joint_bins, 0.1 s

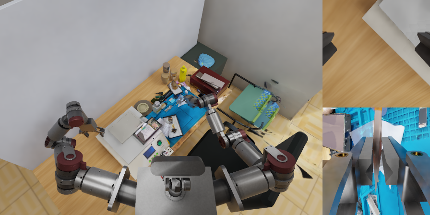R joints 154 -96 -86 -42 -7 68 76, 647 -135 61, 59 12 -80, -65 -51 -56, 9. L joints 36 48 -65 -113 -79 130 -70, 314 468 156, -2 0 -100, 3 -100 0, 82. Camera -146 44 1263, 52 1 -86, 0 -100 -1

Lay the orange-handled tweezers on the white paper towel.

128 128 128 131 128 125 128 0 128 128 128 128 128 128 128 253
